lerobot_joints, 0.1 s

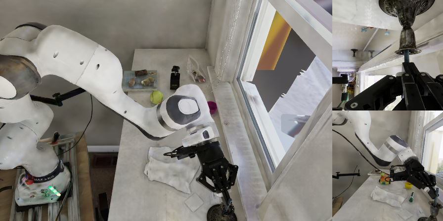R joints -31 10 8 -116 -78 125 117, 545 -404 119, 2 -87 -50, 100 2 -1, 6. Camera 300 -603 742, 22 67 -71, 95 -32 0
{"j1.pos": -30.7, "j2.pos": 10.1, "j3.pos": 8.4, "j4.pos": -115.7, "j5.pos": -78.1, "j6.pos": 124.6, "j7.pos": 116.8, "grip.pos": 6}

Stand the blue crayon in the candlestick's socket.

{"j1.pos": -30.7, "j2.pos": 10.1, "j3.pos": 8.4, "j4.pos": -115.7, "j5.pos": -78.1, "j6.pos": 124.6, "j7.pos": 116.8, "grip.pos": 30}
